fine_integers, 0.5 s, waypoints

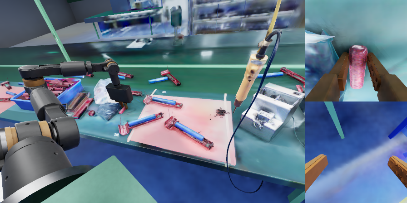R 571 -438 -231, 66 -3 -75, -4 -100 1, 72. L 418 690 14, -1 0 -100, 35 -94 -1, 20. Base. Head 46 42. Camera 127 39 554, 49 62 -61, 70 -70 -15
57061,-43841,-23149,29181,-587,11037,7200,41824,68972,1397,-30882,-5530,157,2004,0,0,0,8066,7323

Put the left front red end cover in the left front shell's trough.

57058,-43864,-23154,29195,-597,11021,7200,38806,65279,7558,-29894,-9335,140,1598,3,1,-6,8081,7312
